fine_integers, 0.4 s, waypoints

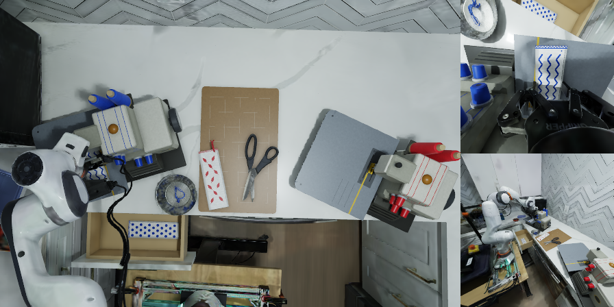R 498 356 98, 1 0 -100, -43 90 0, 65. Camera 536 -60 1147, 3 0 -100, 7 -100 0
49849,35625,9788,-6854,30597,28,6542

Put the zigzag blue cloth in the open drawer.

46197,36432,17206,-6629,30692,10,2534
